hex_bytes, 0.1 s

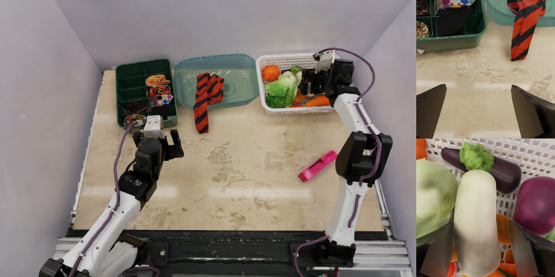R 399 850 593, -18 61 77, 97 -3 25, 69. L -159 761 307, 5 48 87, 99 -13 1, 86. Camera 921, -2 92 38, 100 2 0

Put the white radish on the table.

7F38008078027F3803331800800800800800800000
